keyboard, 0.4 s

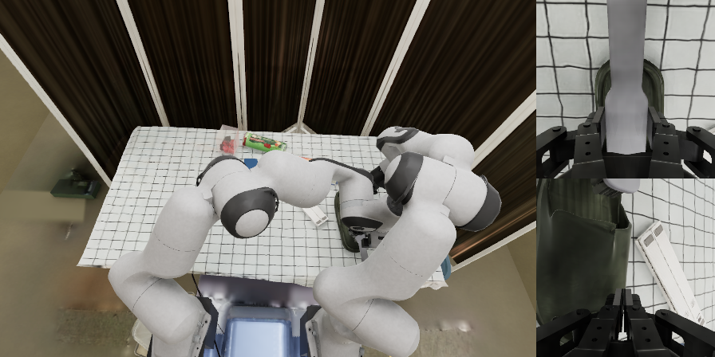R 366 1024 592, -64 74 -20, -76 -65 3, 2. L 364 1013 423, 0 99 15, -100 0 1, 34. Camera 1109, 2 84 54, 100 -3 0

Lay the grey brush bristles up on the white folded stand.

R> r7 s1 x1 L> r6 w1 x34
